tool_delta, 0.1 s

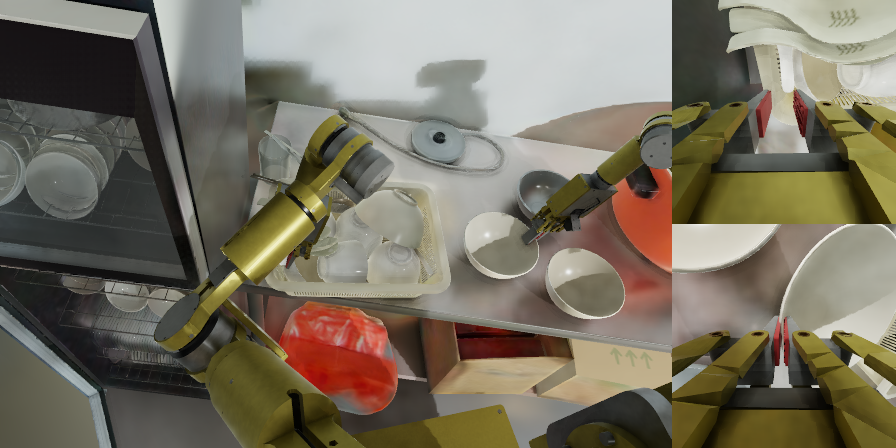R 539 864 582, -28 96 -6, -93 -29 -24, 3. L -23 801 458, -18 98 1, 98 18 -11, 25. Camera 939, 9 82 56, 99 -10 0

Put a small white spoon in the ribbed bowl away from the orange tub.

R501496503500500500497 L500500505500500500502
